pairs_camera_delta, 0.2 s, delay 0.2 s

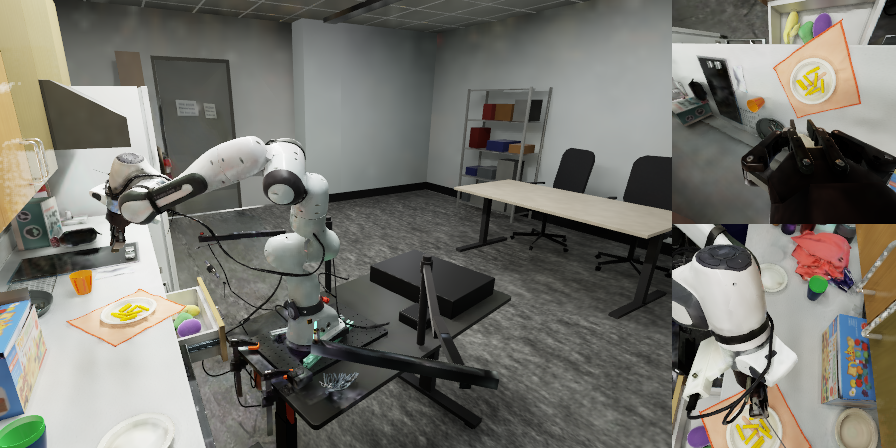R -719 71 1227, -43 74 51, 46 67 -58, 26. Camera 716, 0 -95 -30

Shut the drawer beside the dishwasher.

position x=+9 y=-101 z=+173 rotation rx=-30.0 ry=+20.2 rz=-7.3 grip=-1
